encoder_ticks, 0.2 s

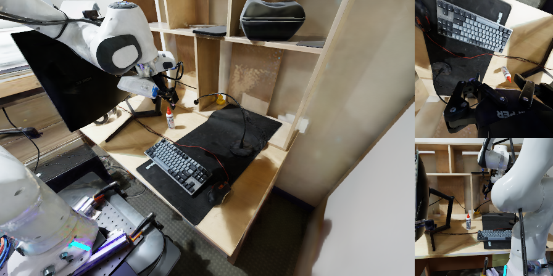R joints 5 -19 -3 -147 8 144 -14, 487 31 285, 26 10 -96, -16 99 6, 88. Camera 95 -466 626, 62 44 -65, 58 -82 -1
2107,1837,2010,377,2141,3688,1888,88

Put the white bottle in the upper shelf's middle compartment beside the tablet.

2185,1895,1945,369,2287,3804,1694,88
